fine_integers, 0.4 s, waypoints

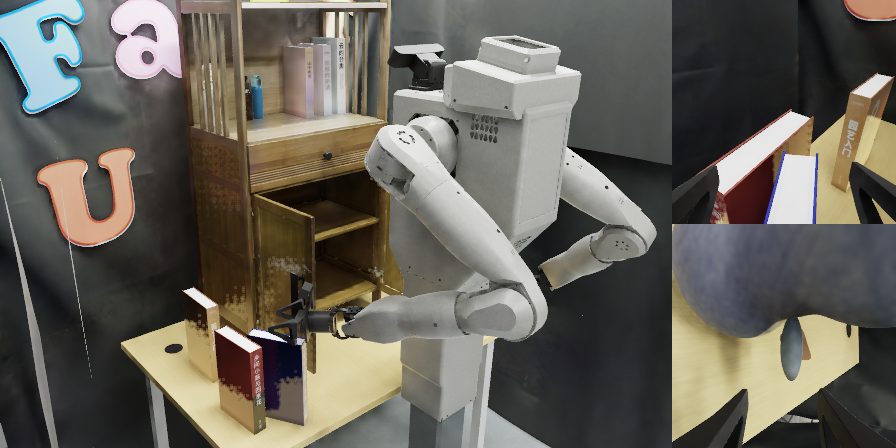R 155 -454 118, 77 40 -49, 56 -7 82, 42. L 219 411 301, 76 64 -8, 65 -76 0, 81. Camera -914 1177 1067, 71 -61 -34, -65 -76 0
15519,-45402,11835,15894,18409,13134,4238,21950,41118,30135,-18955,-6970,-17504,8137

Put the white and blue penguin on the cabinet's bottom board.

21349,-42809,9095,15812,18384,13241,4162,21956,40812,30016,-18957,-6924,-17492,8172
